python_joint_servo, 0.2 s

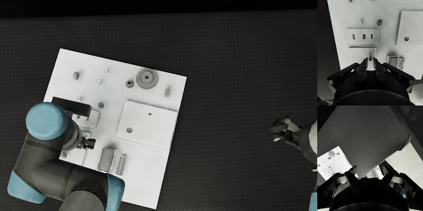R joints -204 -116 116 -89 -89 18, 331 -244 318, -1 2 -100, -67 -74 -1, 85. L joints -200 -85 135 -139 -90 -3, 408 248 54, -1 0 -100, -28 -96 0, 19. Camera 246 34 1099, 24 -1 -97, -5 -100 0
right.servo_j([-3.556, -2.028, 2.021, -1.548, -1.553, 0.323])
right.gripper.move(0.085)
left.servo_j([-3.483, -1.478, 2.357, -2.434, -1.573, -0.060])
left.gripper.move(0.019)

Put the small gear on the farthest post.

left.servo_j([-3.492, -1.479, 2.297, -2.379, -1.572, -0.068])
left.gripper.move(0.025)
